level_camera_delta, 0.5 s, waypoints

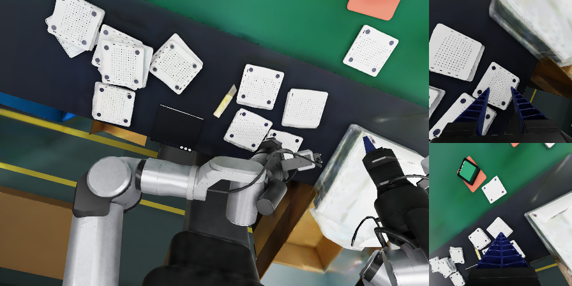R 342 569 -284, 7 94 33, 61 22 -76, 0. L 197 714 -398, 51 84 -15, 25 -32 -91, 50. Camera 767, 0 89 -46, 100 0 0

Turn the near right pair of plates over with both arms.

R477523440480533520500 L484492487485473505500
